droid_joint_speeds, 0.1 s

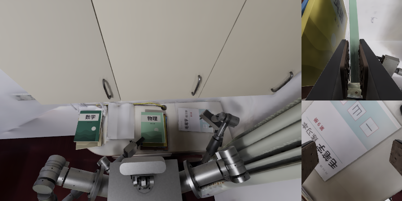R joints 108 -111 -48 -127 -1 121 21, 369 -461 156, 29 -4 -96, -68 -71 -18, 78. L joints 112 106 -47 -106 -140 0 60, 274 15 102, 68 -72 -16, 11 -11 99, 8. Camera -97 -20 1296, 51 -3 -86, -5 -100 1

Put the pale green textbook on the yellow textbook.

[0.00, 0.00, 0.00, 0.00, 0.00, 0.00, 0.00, 0.01, 0.00, -0.01, 0.08, 0.01, 0.10, -0.05, -0.07, 1.00]
